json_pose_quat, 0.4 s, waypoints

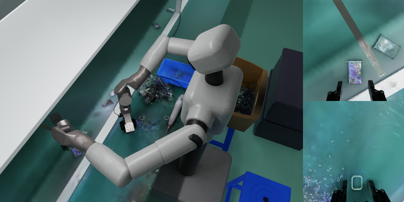R 361 119 20, -11 17 -98, 82 57 1, 40. L 569 345 83, 24 -14 -96, -50 -87 0, 50. Camera -24 676 1236, 23 -53 -81, -92 -40 0
{"right": {"position": [0.361, 0.119, 0.020], "rotation": [0.090, -0.460, -0.882, -0.050], "gripper": 0.040}, "left": {"position": [0.569, 0.345, 0.083], "rotation": [0.038, 0.956, -0.257, 0.134], "gripper": 0.050}}

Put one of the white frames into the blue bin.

{"right": {"position": [0.359, 0.120, 0.010], "rotation": [0.094, -0.464, -0.880, -0.049], "gripper": 0.000}, "left": {"position": [0.568, 0.345, 0.083], "rotation": [0.038, 0.956, -0.260, 0.131]}}
